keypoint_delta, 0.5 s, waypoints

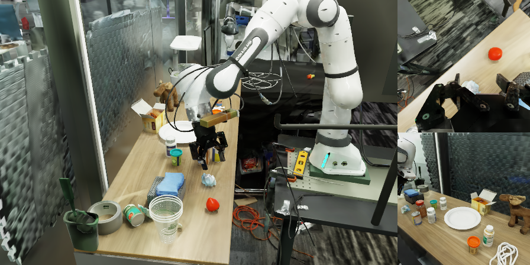R 54 662 981, 28 90 -34, -76 -1 -65, 74. Camera 769, 0 48 88, 100 0 0

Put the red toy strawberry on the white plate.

R467544437514482465502485481
